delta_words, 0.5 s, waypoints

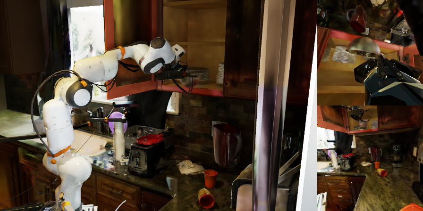R 116 191 1642, 36 53 77, -93 12 35, 5. Camera 810, 0 22 98, 100 0 0

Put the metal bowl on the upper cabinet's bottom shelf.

R right 54 down 4 away 79 tipaway 0 close 5
